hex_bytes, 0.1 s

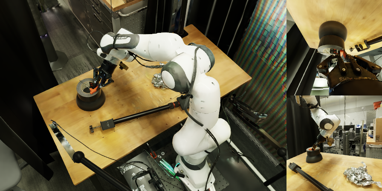R -243 1079 779, -50 73 -48, 75 8 -66, 15. Camera 1210, 0 83 56, 100 0 0

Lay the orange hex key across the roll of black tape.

8008008008008008009A4
